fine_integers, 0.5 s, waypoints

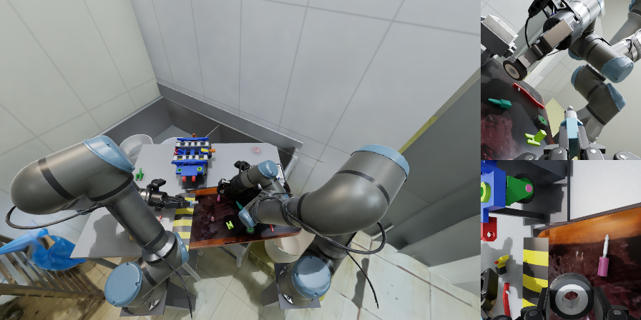R 392 5 124, 15 65 -75, 3 -76 -65, 43. L 320 163 135, -19 -98 2, -70 15 70, 11. Camera -92 -51 951, 63 -4 -77, -4 -100 2
39162,518,12438,-24266,249,-1975,4304,31953,16263,13515,13852,-7446,4812,1059

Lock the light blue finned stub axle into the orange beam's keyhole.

32675,5681,14201,-18686,-3710,-3410,245,31949,16271,13520,13862,-7457,4801,0
